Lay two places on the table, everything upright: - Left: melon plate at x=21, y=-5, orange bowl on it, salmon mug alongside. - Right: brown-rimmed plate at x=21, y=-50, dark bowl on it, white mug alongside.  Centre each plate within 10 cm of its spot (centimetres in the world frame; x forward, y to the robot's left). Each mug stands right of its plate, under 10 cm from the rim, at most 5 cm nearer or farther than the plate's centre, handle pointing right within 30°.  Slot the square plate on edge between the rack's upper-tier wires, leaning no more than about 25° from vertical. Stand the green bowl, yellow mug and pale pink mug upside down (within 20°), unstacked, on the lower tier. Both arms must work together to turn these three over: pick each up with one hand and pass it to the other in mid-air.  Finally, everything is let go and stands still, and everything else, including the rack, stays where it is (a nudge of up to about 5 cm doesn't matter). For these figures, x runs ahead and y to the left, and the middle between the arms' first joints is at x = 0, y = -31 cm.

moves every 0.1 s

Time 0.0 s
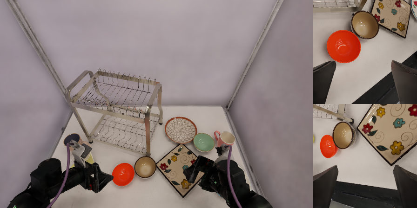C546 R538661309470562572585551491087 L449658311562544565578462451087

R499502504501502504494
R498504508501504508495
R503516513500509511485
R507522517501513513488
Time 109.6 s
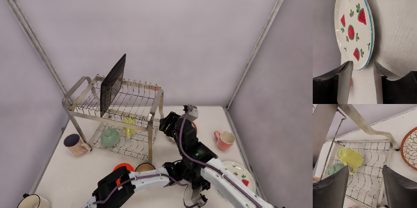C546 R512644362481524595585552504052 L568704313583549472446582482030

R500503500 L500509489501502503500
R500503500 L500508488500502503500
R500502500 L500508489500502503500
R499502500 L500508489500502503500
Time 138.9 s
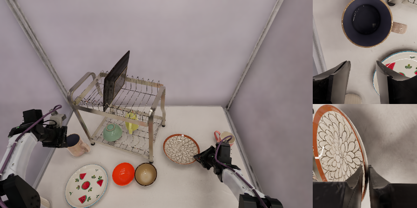C546 R554704347478571567554566448006 L381678352504587549600499495039

R487482436503469507495 L476518545489507501500
R488482443505471506495 L484516530491505501500
R488482448506472505495 L489510522494504501500
R499480472514476498495 L496503509496503500500
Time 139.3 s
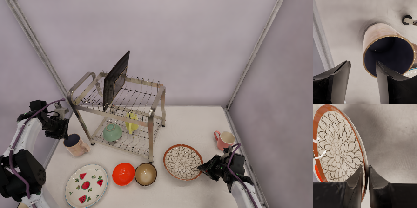C546 R555700329462568563564568465006 L373685368504590543600500490039

R510477494522480492495 L500499501497503500500
R508493501518485494495 L502498494496502499500
R502509500512489498495 L502499493496502499500
R493518498506491502495 L502498494496502499500
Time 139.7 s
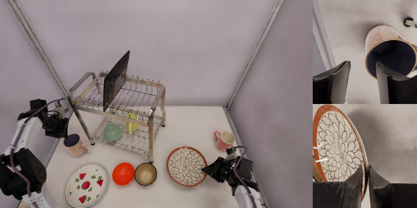C546 R559700327461563567573566480006 L372684369504590543599501490039

R490522497502493506495 L502499494497502499500
R492515501503495506495 L503500495497502499500
R494508506505496505495 L502502495
R495505508506496505495 L502501497
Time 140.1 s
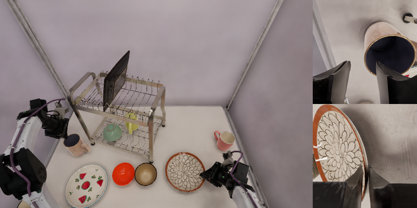C546 R558708325460564565573565480006 L373684368505591541599500488039

R495504508506496505495
R492509501501496507495
R488513493497497509495
R489509493497497508495
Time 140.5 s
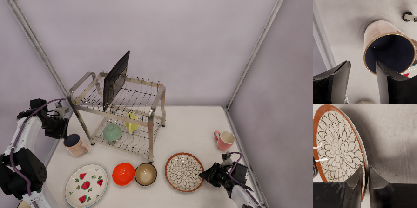C546 R558712326457563565572568482006 L373684367505592540599500488039

R491507493497498507495
R494504495497498505495
R495503496497499504495
R495503496497499504495
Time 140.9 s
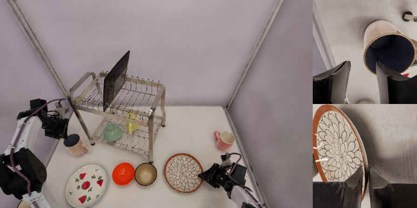C546 R557712325456562565570569483006 L373684367505592540599500488039

R496503496497499504495
R496503496497499504495
R496502496497499503495
R497502496497500502495
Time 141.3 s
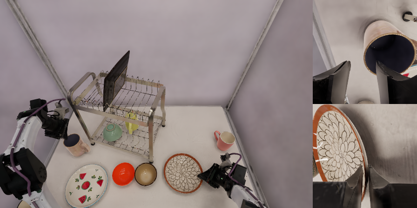C546 R556713325454561564569570483006 L373684367505592540599500488039

R498501496
R498501497
R498502496
R499501497
R500501498
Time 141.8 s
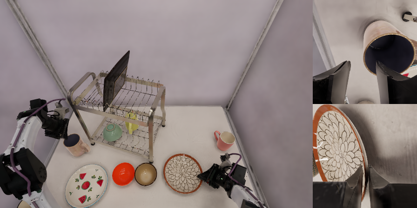C546 R556713325453561564568571482006 L373684367506592540599499488039

R500501498
hold
R502501500
R503501501
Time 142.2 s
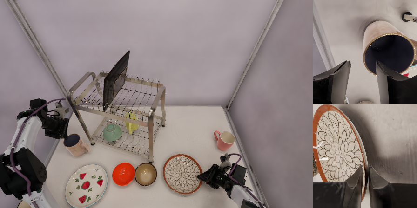C546 R555713324452561563568571482006 L373684367506591540599499488039

R503501501
R502501501
R502501501
R502501501
R503501501500501499528 L501505500500503500500
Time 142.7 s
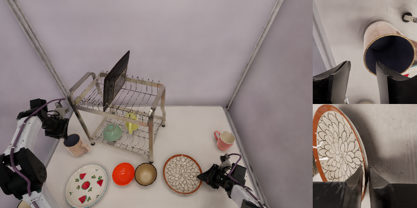C546 R555713324452561562567571482007 L373684368505591540599499488039

R502501501500500499528 L502510500500506500500
R502501502501500499525 L503517500500508499500
R503499504502500498500 L504525498499510499500
R507494504503500498500 L504533496497508499500
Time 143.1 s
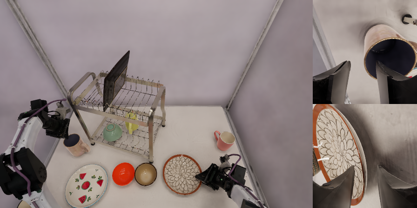C546 R555713323452563561567572479032 L373685369507590542599500483039

R511490503503500498500 L504535495497506499500
R515486502503500498500 L502532496498504500500
R515483501504499498500 L502528496499503500500
R512481499504497498500 L501520497
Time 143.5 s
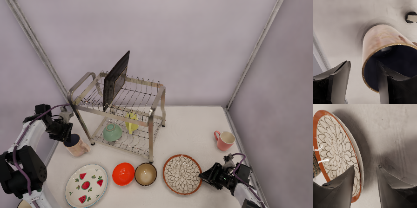C546 R559712323454564562567570477032 L374693368509591540598499480039

R509479497504496499500 L501513497
R504475497504496500500 L501509497498502500484
R500471498504496501500 L502509495498501499484
R495469499504496502500 L502509494497501499489
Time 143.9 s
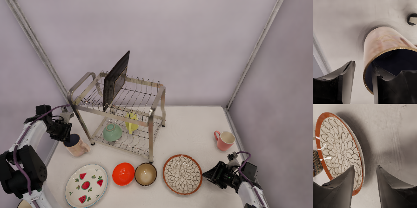C546 R563706323456565562569569477032 L374695369509591541598500479024

R493471500504496503500 L502508494
R493474500504496503500 L502507494
R492478499504497503500 L502507494
R493483500504497502500 L502505496
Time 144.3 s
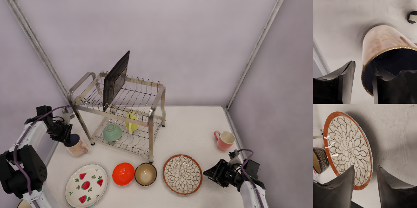C546 R562701323456565562569569477032 L374696368510591540598499478023

R494483501504497502500 L501502498
R494483502504497502500
R495481503504497502500
R495481503505497502500
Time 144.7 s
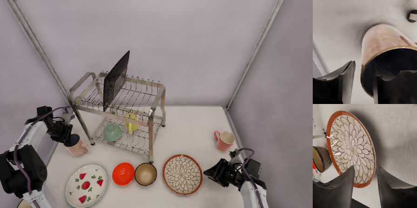C546 R562699322455565561569569477033 L374697368510591539598499478023

R495482503505497502500
R495485502505497502500 L500499500500500500490
R495487502505497502500 L500499500500500500490
R495489502505497502500 L500499500500500500492
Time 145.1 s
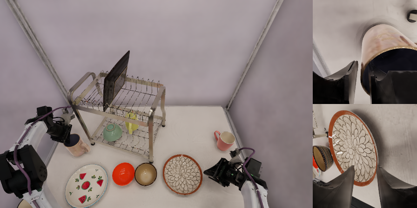C546 R562697322455565561568569476033 L374697368510591539598499478014

R495489503505497501500 L500500499
R496488504506497501500
R497489504505498501500
R497493503504498501500 L500500500500500500486
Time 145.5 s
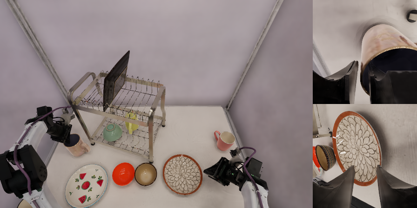C546 R561695323454563563568570479033 L374697368510591539598499478011

R498497501 L500500500500500500486
L500500499500500500493
L500499499500499500494
L500500499500499500494
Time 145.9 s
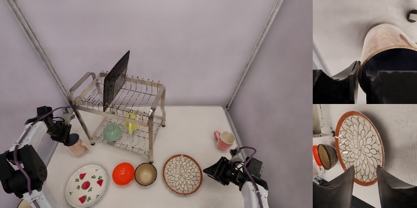C546 R561694323453561563568571481033 L374697368510591539597499478007

L500500499500499500494
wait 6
R488492498499500507500 L506490495498502497494
R475483495498500514500 L512479492497504494494
R461469498502498519500 L515462496506509491494
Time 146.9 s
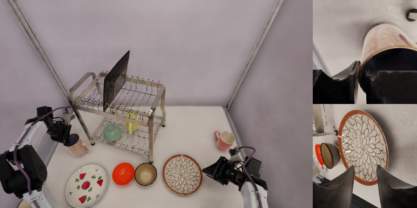C546 R558692323450559563565574483033 L375697366512592537597497477007

R452459500504498521500 L517445503516514489494
R443453500507497523500 L515434496527515487494
R440451501508497524500 L511423482534513487494
R439453498505498526506 L527421471537512486494
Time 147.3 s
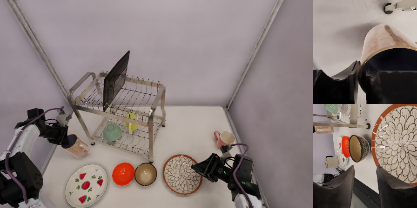C546 R543679322438545564555583494033 L379690362525586544595489469007

R441453498503500528506 L544424471538513486494
R442452497501501530506 L562429482539515486494
R443451498501503531500 L571431489539517486494
R442446497501502534500 L573430493539515486494
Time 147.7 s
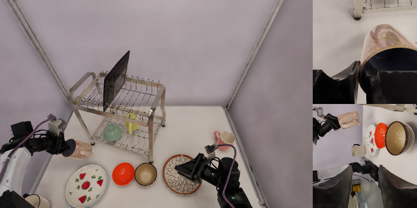C546 R519664315421523556530595504039 L394674348538565566591489459007

R441441496501501537500 L574426494540514486494
R441438491501498538500 L574426490539512484494
R442435488501496538500 L574426485537511483494
R446453490496495531505 L574425481538512482494
